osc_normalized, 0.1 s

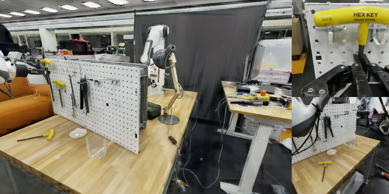R 644 553 324, 98 -7 -17, -7 -100 0, 9. Camera 141 -476 473, 83 47 -31, 50 -87 2

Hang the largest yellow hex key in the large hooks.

[0.001, 0.000, -0.023, 0.000, 0.000, 0.000, 1.00]
